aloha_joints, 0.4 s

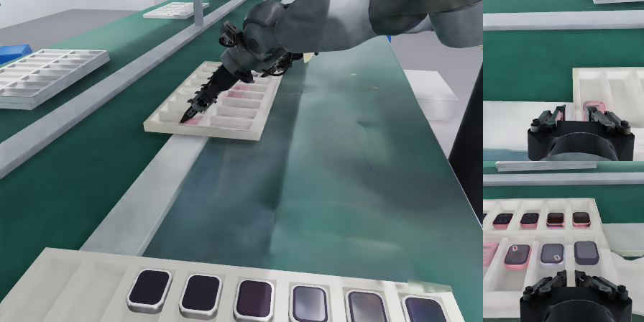R joints 117 -72 -151 90 19 -35 3, 593 -291 30, 79 1 -61, 1 -100 0, 14. L joints 9 -63 43 -66 -86 23 -42, 707 144 66, 70 1 -71, 1 -100 0, 33. Camera 408 864 425, 19 -82 -54, -98 -22 -1
[0.152, -1.101, 0.746, -1.153, -1.507, 0.409, -0.728, 0.37, 2.042, -1.263, -2.644, 1.576, 0.338, -0.612, 0.061, 0.16]

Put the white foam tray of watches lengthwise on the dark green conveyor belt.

[0.250, -0.996, 0.753, -1.384, -1.476, 0.308, -0.822, 0.38, 2.042, -1.263, -2.644, 1.576, 0.338, -0.612, 0.061, 0.00]
